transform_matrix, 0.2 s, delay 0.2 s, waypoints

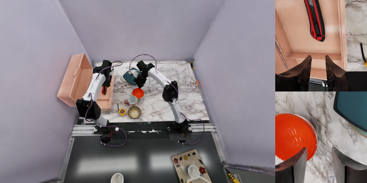R 380 20 95, -2 46 -89, 94 -29 -17, 42. L 317 310 196, 34 23 -91, -15 -94 -30, 26. Camera -167 41 950, 49 0 -87, -1 -100 0
right matrix: 0.341 0.940 -0.020 0.380 0.837 -0.294 0.461 0.020 0.428 -0.174 -0.887 0.095; gripper: 0.042
left matrix: 0.928 -0.155 0.338 0.317 -0.242 -0.942 0.234 0.310 0.282 -0.299 -0.912 0.196; gripper: 0.026

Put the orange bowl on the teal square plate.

right matrix: 0.369 0.928 -0.055 0.369 0.851 -0.314 0.422 0.023 0.374 -0.202 -0.905 0.055
left matrix: 0.927 -0.165 0.337 0.317 -0.249 -0.942 0.224 0.310 0.280 -0.291 -0.915 0.196
